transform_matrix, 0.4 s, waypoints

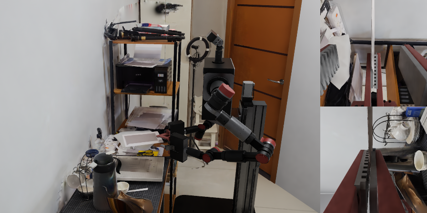R 317 162 224, 83 56 0, 0 0 -100, 1. L 291 210 221, 85 -52 0, 0 0 100, 49. Camera 84 1768 1005, 13 -93 -34, -99 -14 0
right matrix: 0.565 -0.003 0.825 0.317 -0.825 -0.001 0.565 0.162 -0.001 -1.000 -0.003 0.224; gripper: 0.001
left matrix: 0.519 0.002 0.854 0.291 0.854 -0.004 -0.519 0.210 0.003 1.000 -0.004 0.221; gripper: 0.049

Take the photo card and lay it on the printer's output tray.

right matrix: 0.563 -0.004 0.826 0.317 -0.826 -0.002 0.563 0.162 -0.001 -1.000 -0.005 0.222; gripper: 0.000
left matrix: 0.518 -0.006 0.855 0.295 0.855 -0.002 -0.518 0.209 0.005 1.000 0.004 0.226; gripper: 0.000
